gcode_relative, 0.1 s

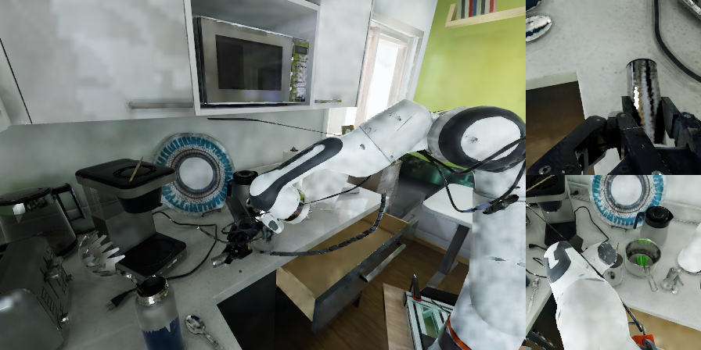R 661 85 69, 44 43 -79, 75 -65 6, 32. Camera 321 528 565, 41 -84 -36, -90 -44 1

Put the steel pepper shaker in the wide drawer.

G91 G1 X-13.7 Y-4.2 Z-2.1 A-0.8 B0.1 C1.6 S0.0
